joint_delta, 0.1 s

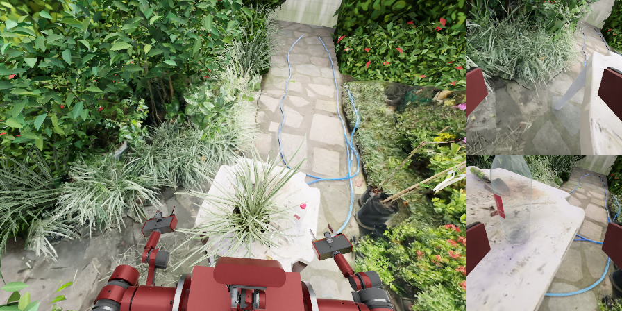R joints 80 -57 -83 -125 35 45 -7, 405 -389 143, 90 20 -38, 27 -95 14, 92. L joints -67 -97 105 -142 20 52 -23, 460 424 136, 93 1 -38, 12 -95 27, 92. Camera -84 27 1285, 64 4 -77, 6 -100 0

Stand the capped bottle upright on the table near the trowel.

R577577449546662503481500 L497499502498502505501500
